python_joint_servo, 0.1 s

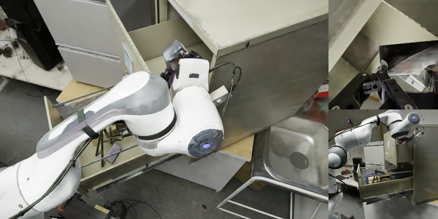R joints -58 8 15 -73 68 103 -113, 638 -289 641, 83 48 -29, -55 61 -58, 54. Camera 156 -453 1107, 51 22 -83, 39 -92 -1
arm.servo_j([-1.012, 0.134, 0.263, -1.276, 1.182, 1.799, -1.971])
arm.gripper.move(0.054)

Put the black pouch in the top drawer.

arm.servo_j([-0.999, 0.080, 0.273, -1.361, 1.182, 1.852, -1.942])
arm.gripper.move(0.014)
